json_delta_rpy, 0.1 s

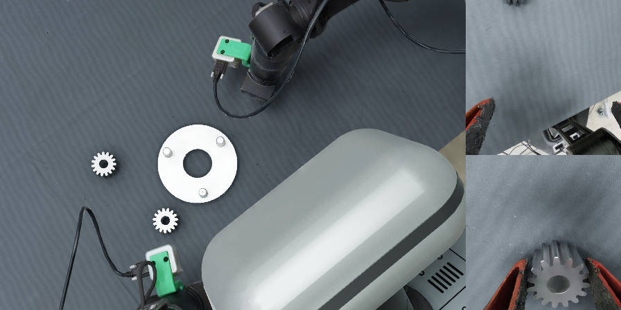R 369 -180 24, 5 4 -100, 48 -88 -1, 42. L 170 131 91, 11 -34 -93, -36 -89 28, 93. Camera 166 62 1037, 13 -11 -98, -64 -77 0

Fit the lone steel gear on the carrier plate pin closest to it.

{"right": {"position": {"x": -5.4, "y": 9.6, "z": 11.8}, "rotation": {"roll": 0.2, "pitch": 0.1, "yaw": 1.2}, "grip": 0.26}}
